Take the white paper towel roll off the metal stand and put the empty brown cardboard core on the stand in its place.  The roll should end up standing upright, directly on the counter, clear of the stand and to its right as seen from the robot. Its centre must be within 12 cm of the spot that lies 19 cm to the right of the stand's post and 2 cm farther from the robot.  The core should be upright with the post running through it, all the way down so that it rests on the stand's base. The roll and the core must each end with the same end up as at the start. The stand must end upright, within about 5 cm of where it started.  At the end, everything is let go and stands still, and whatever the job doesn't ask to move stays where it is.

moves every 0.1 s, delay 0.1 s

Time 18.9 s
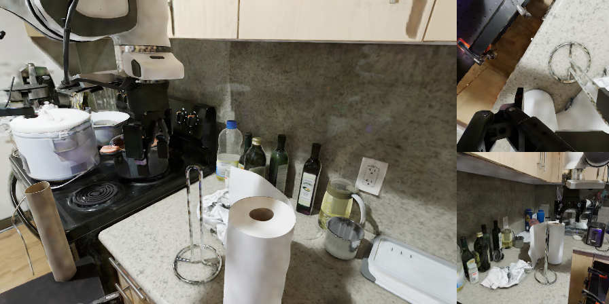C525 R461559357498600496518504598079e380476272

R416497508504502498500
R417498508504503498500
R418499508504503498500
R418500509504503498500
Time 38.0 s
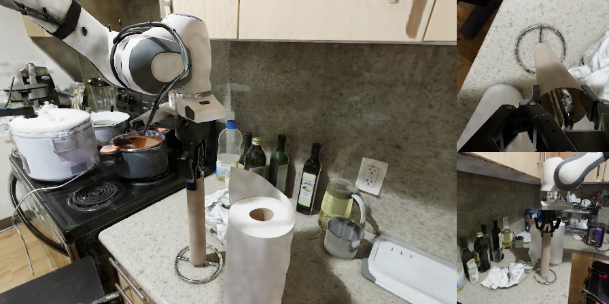C525 R484579376500600501519499598047e407467294

R500501498
hold
hold
hold
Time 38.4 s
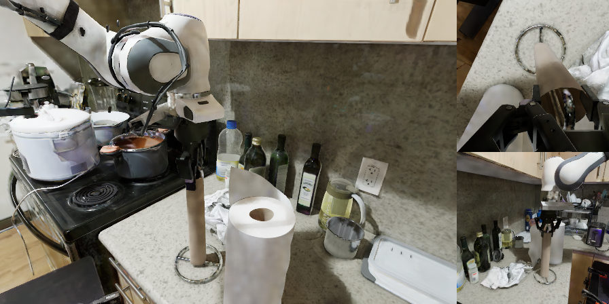C525 R484579375500600501519499598047e407467294

R500501499499501500532
R500500499499500500532
R500487499499500500532
R501473500499500500524
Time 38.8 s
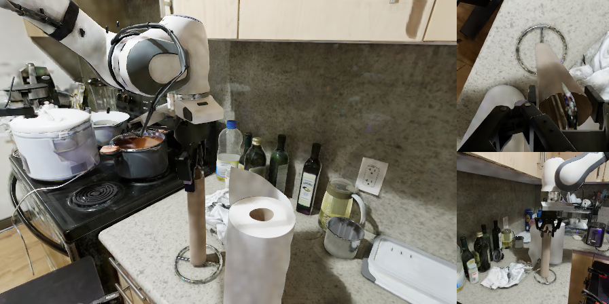C525 R483580375500600500520500598069e406467293

R502450501500500500514
R502431501500500500505
R502418500
R501412500
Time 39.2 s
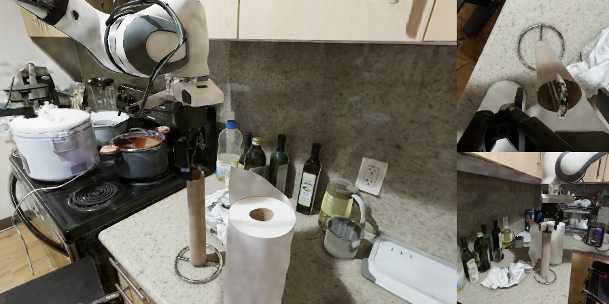C525 R483563375501600500520500598078e402467290

R500435499
R501460500
R501482500
R502493500
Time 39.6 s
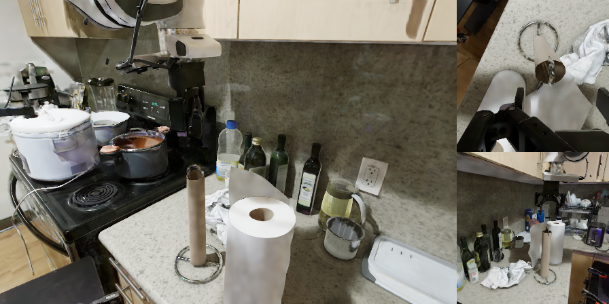C525 R483552375502600501520499598078e399468287

R502494500
R502494500
R502494501
R502495502
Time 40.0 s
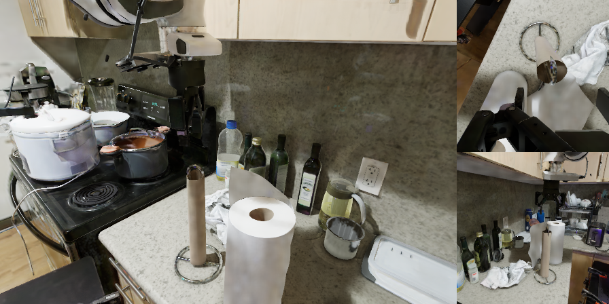C525 R483551375501600500521500598078e399468288

R501497502
R500499502
hold
hold
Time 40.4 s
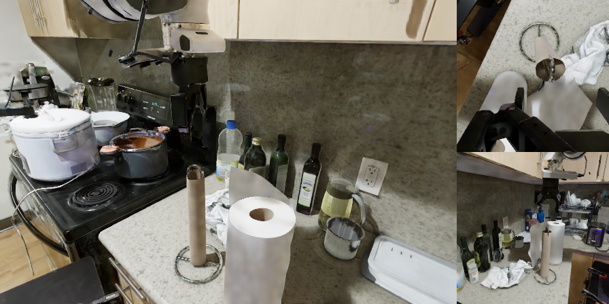C525 R484550375500600500520500598078e400468288

hold
hold
hold
hold
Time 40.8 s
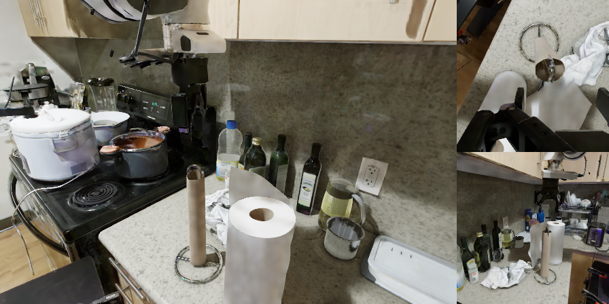C525 R484550375500600500520500598078e400468288

hold
hold
hold
hold
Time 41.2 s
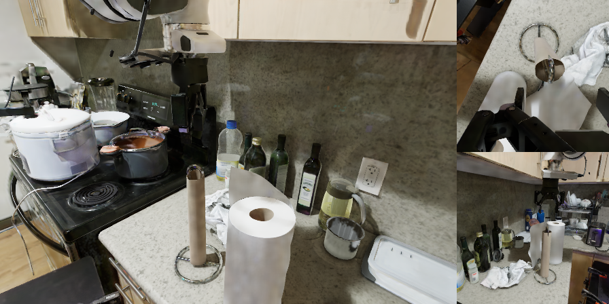C525 R484550375500600500520500598078e400468288

hold
hold
hold
hold
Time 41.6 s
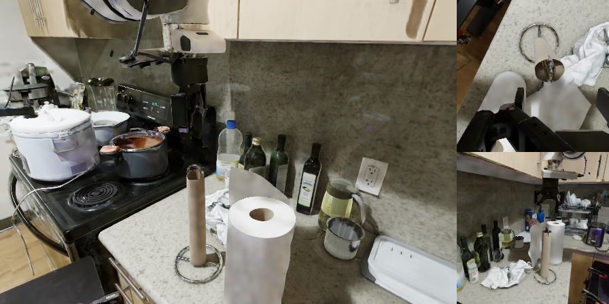C525 R484550375500600500520500598078e400468288

hold
hold
hold
hold
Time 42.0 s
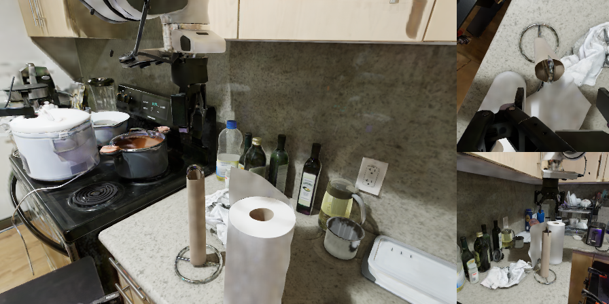C525 R484550375500600500520500598078e400468288

done
